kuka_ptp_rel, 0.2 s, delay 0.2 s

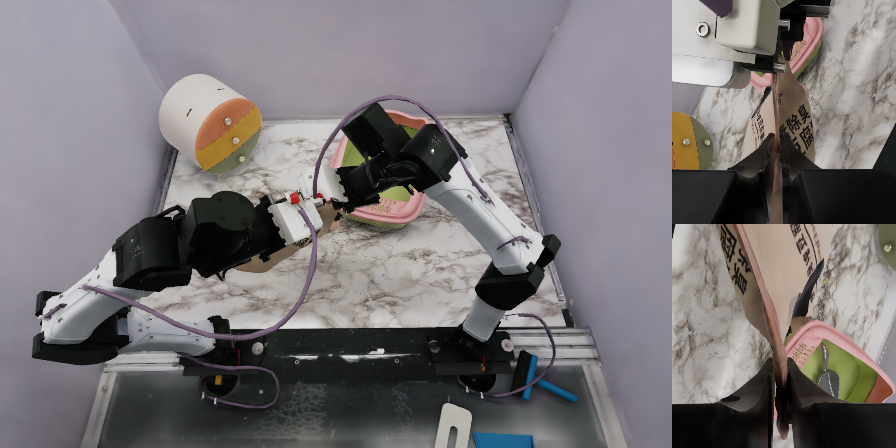R joints 51 98 126 -81 -19 -59, 219 4 337, 8 64 -77, 88 32 35, 9. L joints -74 61 94 -61 -22 16, 143 91 394, 60 -67 -44, -79 -43 -43, 6. Camera -175 10 951, 49 1 -87, -1 -100 -2

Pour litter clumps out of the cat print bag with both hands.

R: PTP_REL {A1 0.02, A2 -0.15, A3 -0.25, A4 0.15, A5 0.07, A6 0.06}
R: GRIP(0.0)
L: PTP_REL {A1 -0.05, A2 -0.02, A3 -0.04, A4 0.00, A5 -0.05, A6 -0.03}
L: GRIP(0.0)
